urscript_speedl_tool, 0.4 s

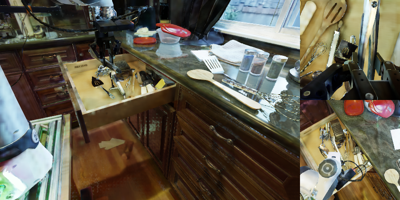R -185 258 683, -2 100 -1, -78 -2 -63, 27. Camera 293, 0 55 83, 100 0 0

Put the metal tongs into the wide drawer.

speedl(in_tool([-0.020, 0.068, 0.237, 0.00, 0.00, 0.00]), a=5)
rq_move(254)
